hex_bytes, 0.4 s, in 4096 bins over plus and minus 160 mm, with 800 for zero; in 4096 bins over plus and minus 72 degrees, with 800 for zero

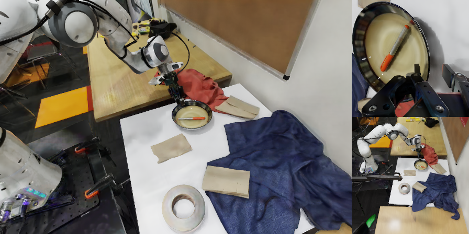R -31 624 719, 31 84 -44, -48 54 69, 41. Camera 683, -6 71 70, 100 9 0

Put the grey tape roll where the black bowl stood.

9795DC6B17CA80580B532
